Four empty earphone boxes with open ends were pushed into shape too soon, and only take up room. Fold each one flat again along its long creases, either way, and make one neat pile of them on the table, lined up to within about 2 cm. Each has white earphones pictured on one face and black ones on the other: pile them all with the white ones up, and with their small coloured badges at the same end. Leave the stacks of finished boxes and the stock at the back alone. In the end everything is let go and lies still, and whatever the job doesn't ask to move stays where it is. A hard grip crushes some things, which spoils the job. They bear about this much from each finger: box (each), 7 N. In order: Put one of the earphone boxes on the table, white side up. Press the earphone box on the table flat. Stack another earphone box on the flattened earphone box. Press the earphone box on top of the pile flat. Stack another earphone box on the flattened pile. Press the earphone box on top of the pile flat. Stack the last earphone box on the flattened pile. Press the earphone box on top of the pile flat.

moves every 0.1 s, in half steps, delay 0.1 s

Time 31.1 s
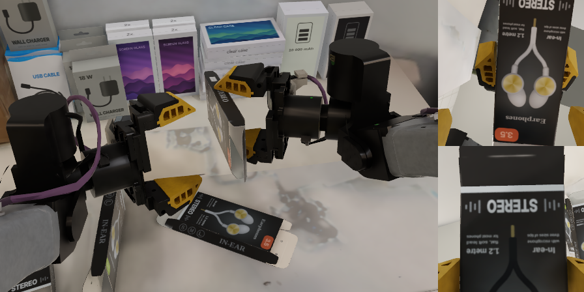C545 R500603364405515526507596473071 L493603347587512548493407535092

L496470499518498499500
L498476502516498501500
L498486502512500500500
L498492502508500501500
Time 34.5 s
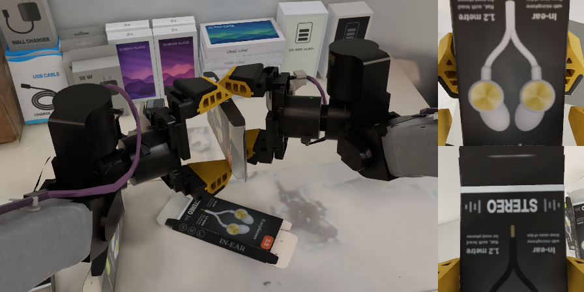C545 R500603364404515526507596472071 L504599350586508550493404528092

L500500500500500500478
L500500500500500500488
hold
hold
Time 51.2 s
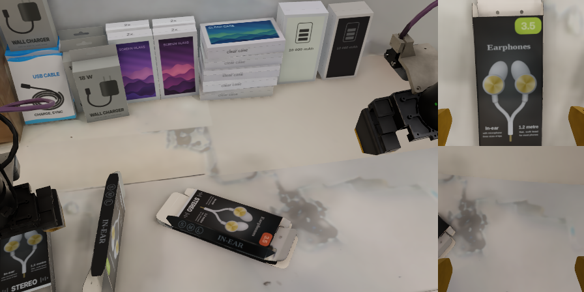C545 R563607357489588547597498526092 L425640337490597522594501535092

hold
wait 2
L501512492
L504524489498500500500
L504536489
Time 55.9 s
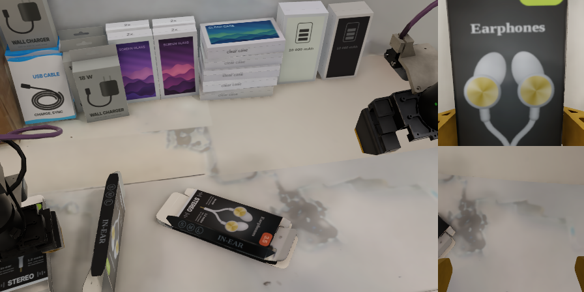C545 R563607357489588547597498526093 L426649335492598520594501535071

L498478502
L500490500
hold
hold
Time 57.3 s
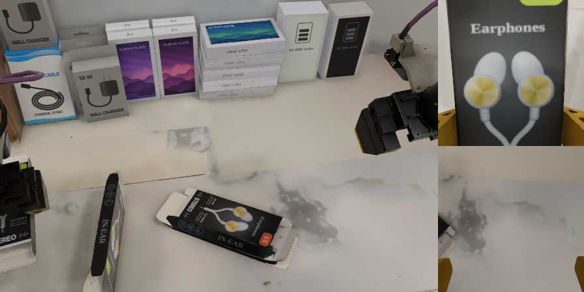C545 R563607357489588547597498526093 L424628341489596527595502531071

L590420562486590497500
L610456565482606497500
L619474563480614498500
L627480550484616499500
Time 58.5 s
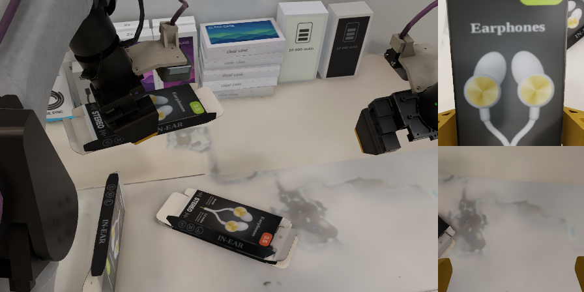C545 R563607357489588547597498526093 L474609365523596514534506406071

L634632435469612480500
L612616435473598479500
L595604438476584477500
L566600451479560480500
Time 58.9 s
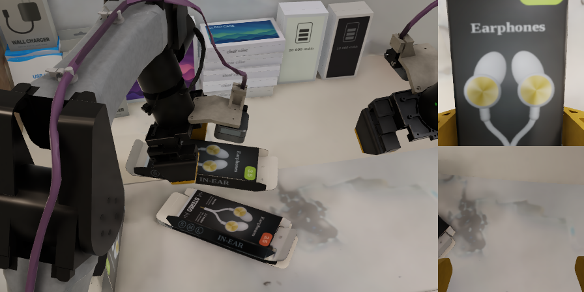C545 R563607357489588547597498526093 L494625357528596490481495402071

L547604466481542482500
L528598479484526487500
L520590490488514490500
L518566491490508490500
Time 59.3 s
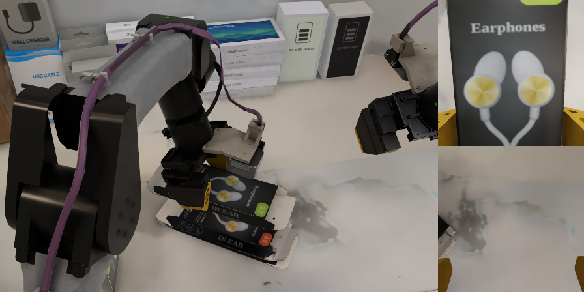C545 R563607357489588547597498526093 L499634353528594480462491408071

L518550489490506490500
L517540487487504492500
L515540483485504493500
L514540480485502493500
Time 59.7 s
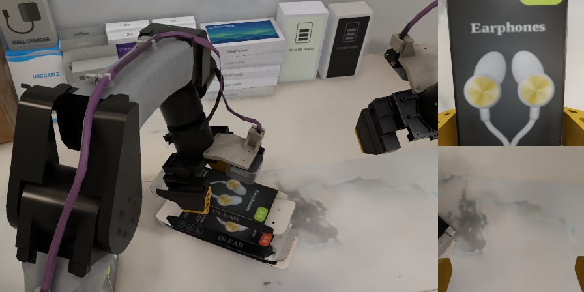C545 R563607357489588547597498526093 L499637354529594481460494409071

L514540480485502493500
L511534484487502495500
L508522489491502496500
L505506495
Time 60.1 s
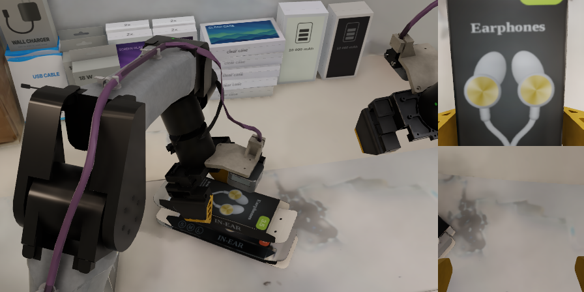C545 R563607357489588547597498526093 L500642353531592475459489410071

L502498498
hold
hold
hold
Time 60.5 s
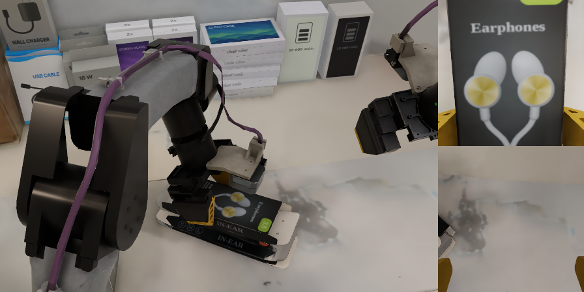C545 R563607357489588547597498526093 L501643352532591474458489410071

L498504498
L498510498
L498518498
L500520498
L500520500
L500520502
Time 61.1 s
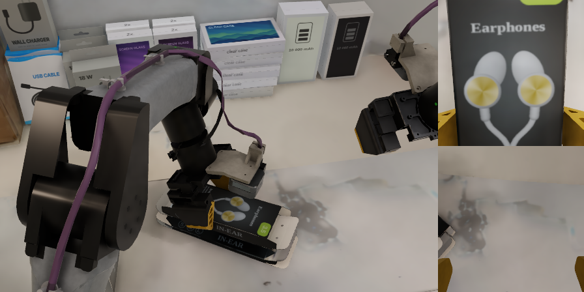C545 R563607357489588547597498526093 L501645351532591473458488410071

L502520502
L502520502
L502516502
L500512502
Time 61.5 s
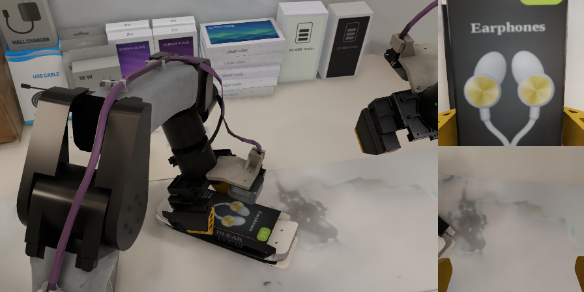C545 R563607357489588547597498526093 L501647351532591473458488410071

L499506504
L500506502
L500504502
L500504500
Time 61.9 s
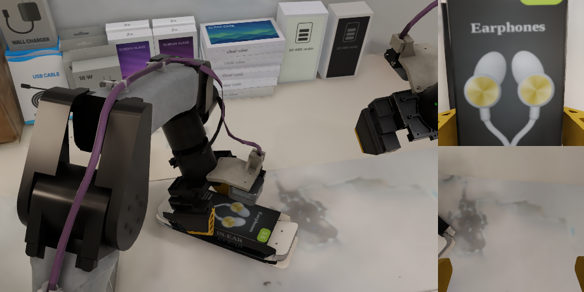C545 R563607357489588547597498526093 L501648351532591474458489410071

L498504500
hold
hold
hold
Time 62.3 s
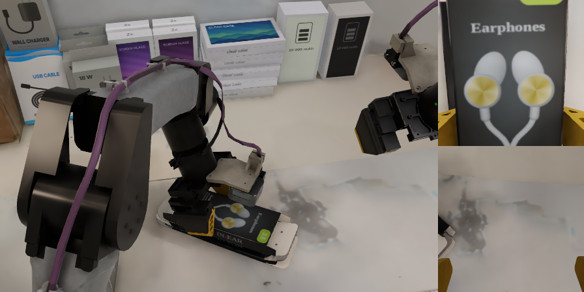C545 R563607357489588547597498526093 L501648351532591474458489410071

hold
L500500500500500502518
L500500500500500502518
L500500500500500502510
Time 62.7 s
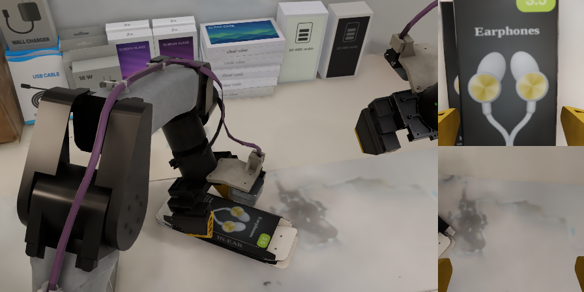C545 R563607357489588547597498526093 L501648351532591474458489410083

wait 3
L497482504
L497462506
L497452507504498503500
L496448501503498505500
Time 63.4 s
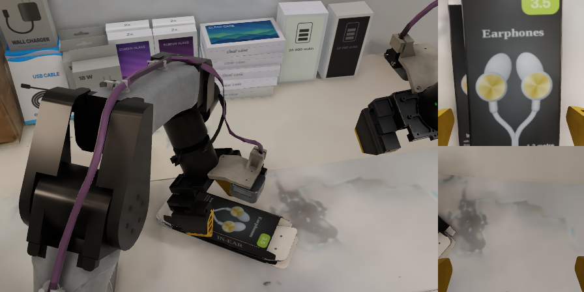C545 R563607357489588547597498526093 L502647353532591475458491410088

L500456500522498512500
L508456510545498521500
L513448517559496519460
L515436537571492513460
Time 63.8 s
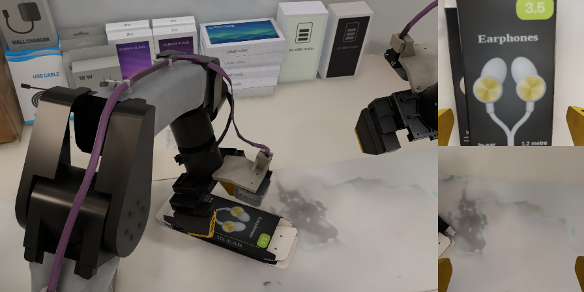C545 R563607357489588547597498526093 L503646351525595480457493410079

L507452550558490507462
L499478549542490502481
L497500540528490501490
L495510528520492500500
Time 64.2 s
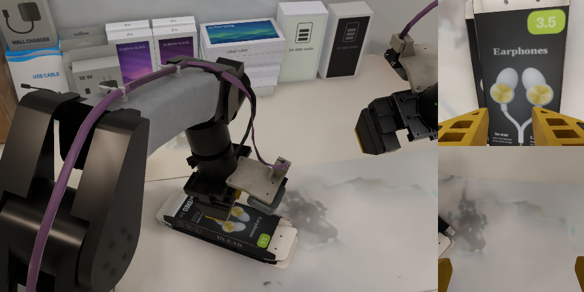C545 R563607357489588547597498526093 L505643352521598500457509410031

L495500526518494499500
L498492524517494497500
L498488524517496497500
L498488522515496497500
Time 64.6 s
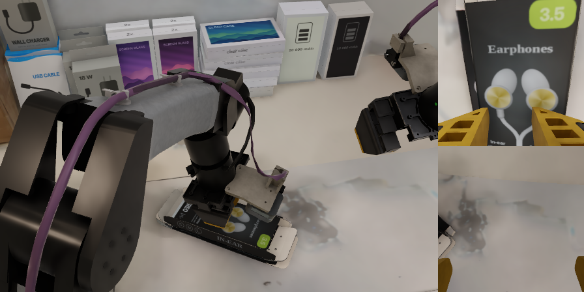C545 R563607357489588547597498526093 L505646352520598501458510410030

L498488522514496499500
L498488522514496499500
L498488522514496499500
L498488522514496499500
L498488522513496498500
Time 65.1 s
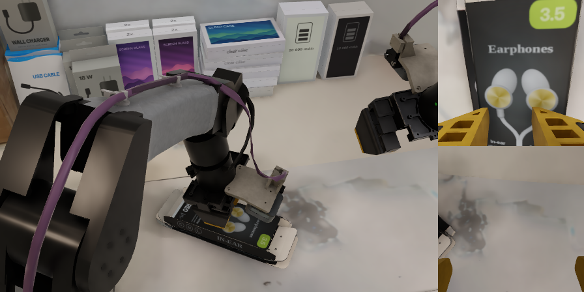C545 R563607357489588547597498526093 L505646352521598502458511410030

L496488520512496500500
L497488516510498500500
L498488510506498499500
L499488508
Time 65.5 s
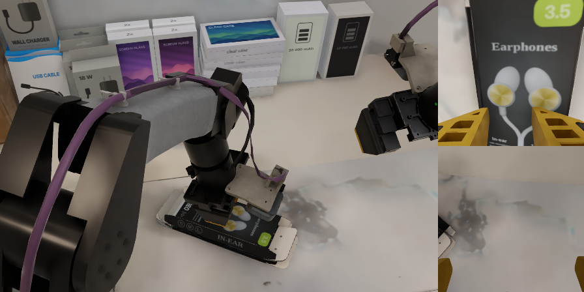C545 R563607357489588547597498526093 L505646354521598506459515410030

L500488500
L499490494
L499490494
L499490494
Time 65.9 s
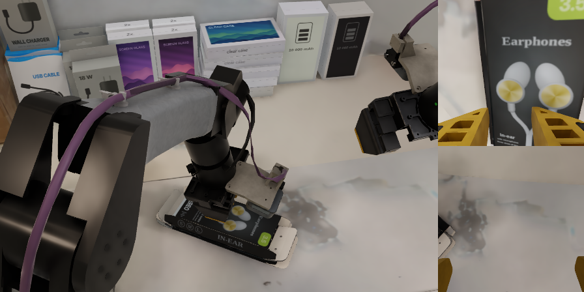C545 R563607357489588547597498526093 L505646356521597509459517410030

L499492494
L499496494
L499498494
L499498494
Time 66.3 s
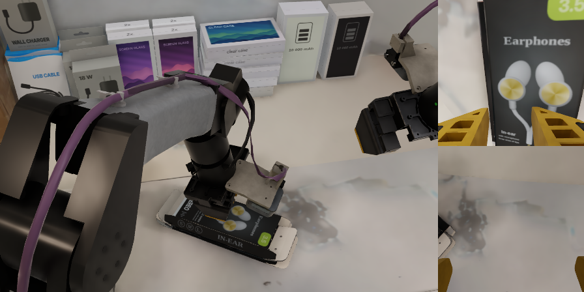C545 R563607357489588547597498526093 L505645356521597510460518410030

L501498496
L502496498
L504496501
L504496503
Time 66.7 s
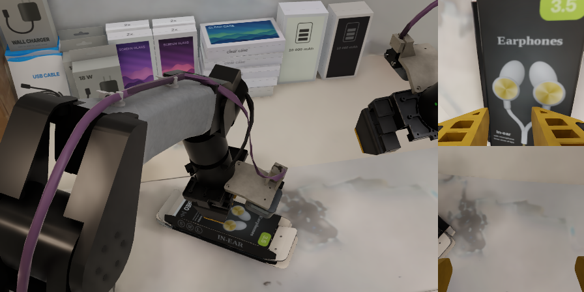C545 R563607357489588547597498526093 L504645355521598508460516410030

L504498503
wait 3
L500508500
L500518498
L502524500
L505528505
L508534512
L511540518
L511544518
L512552521
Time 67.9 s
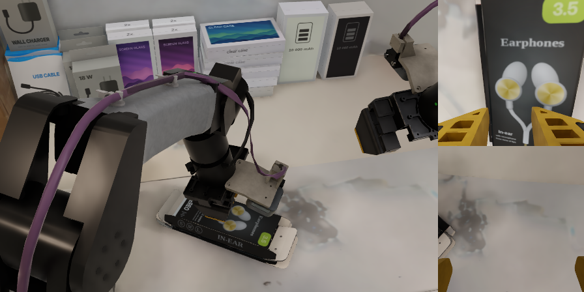C545 R563607357489588547597498526093 L505645355521597508460516410030

L513556519
L514556521
L513560517
L514568515
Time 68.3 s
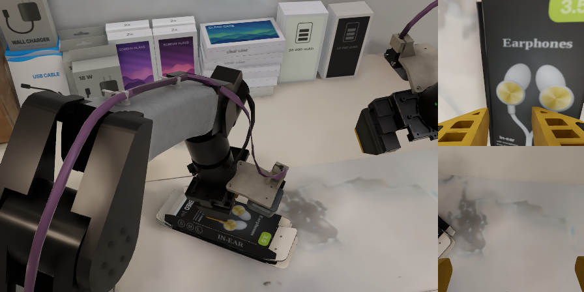C545 R563607357489588547597498526093 L505647356522597508460516410030

L510566510
L509566506
L506566501
L506566501
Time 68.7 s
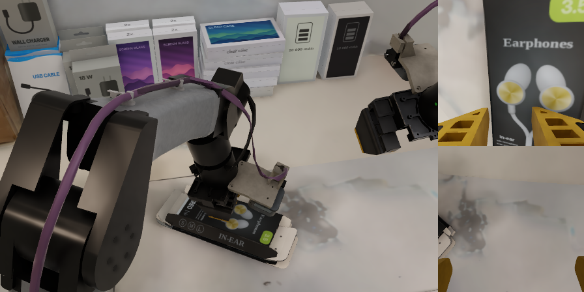C545 R563607357489588547597498526093 L506648358522597509461518410030

L504568499
L504566499
L503564496
L503564496497502506500
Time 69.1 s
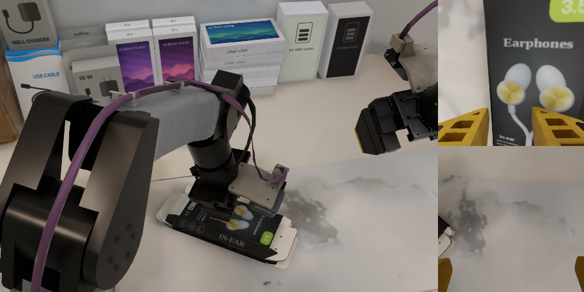C545 R563607357489588547597498526093 L506650358523597510461518410030

L503566496497502506500
L500500500500500500500
L500500500
hold
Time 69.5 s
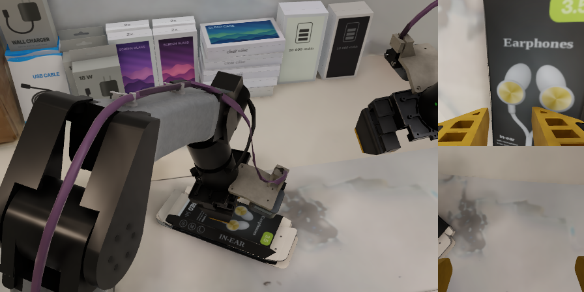C545 R563607357489588547597498526093 L506650358523597510461519410030

L504502501
L504502501
L504502501
L504504499
L502504498
L502504498
L500504500
L500504500
L500504500
L500504500
hold
L500504500
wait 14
L500484502
L502466502
L500424502
L496388497498498502500
L478390488492482501516
